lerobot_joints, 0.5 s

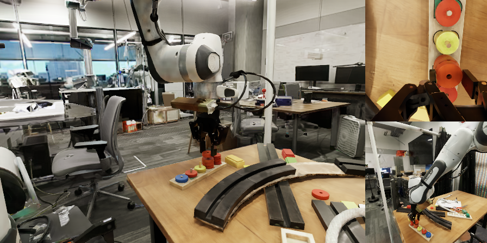R joints 10 22 6 -123 -5 146 13, 549 163 67, -1 0 -100, -11 99 0, 36. Camera 68 -301 305, 62 76 -21, 77 -64 -2
{"j1.pos": 10.4, "j2.pos": 22.4, "j3.pos": 6.0, "j4.pos": -122.9, "j5.pos": -4.6, "j6.pos": 145.6, "j7.pos": 13.5, "grip.pos": 43}

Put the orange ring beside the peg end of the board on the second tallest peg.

{"j1.pos": 10.4, "j2.pos": 23.4, "j3.pos": 6.0, "j4.pos": -122.2, "j5.pos": -4.7, "j6.pos": 146.2, "j7.pos": 13.4, "grip.pos": 0}
